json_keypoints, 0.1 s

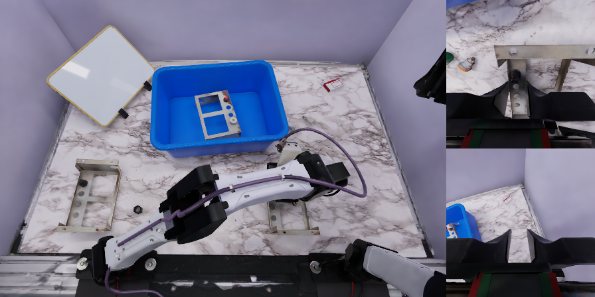R 338 -405 332, 83 -25 -49, -29 -96 -1, 40. L 197 -118 27, 43 17 -89, 3 -99 -17, 37. Camera -24 32 715, 47 0 -89, 1 -100 1
{"right": {"points": [237.5, -374.9, 391.2, 346.2, -376.0, 332.2, 328.9, -433.4, 331.9]}, "left": {"points": [145.8, -137.5, 133.9, 198.2, -145.6, 22.6, 196.3, -89.8, 32.1]}}

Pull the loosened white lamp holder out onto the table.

{"left": {"points": [144.8, -133.9, 131.7, 195.7, -121.0, 23.4, 195.0, -101.4, 27.3]}}
